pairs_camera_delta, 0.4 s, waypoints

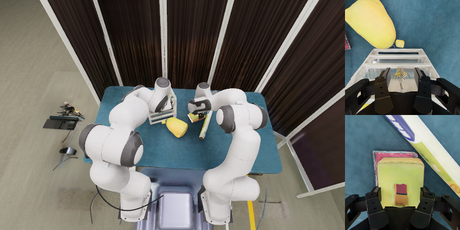R 194 -4 1422, -1 55 83, 41 76 -50, 58. L -73 -44 1223, -8 37 93, -95 25 -18, 42. Camera 1241, 1 -54 -84

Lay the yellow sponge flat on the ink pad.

R: position x=+0 y=-2 z=+12 rotation rx=+1.0 ry=+0.2 rz=-0.2 grip=-40 | L: position x=+0 y=+0 z=+0 grip=-1
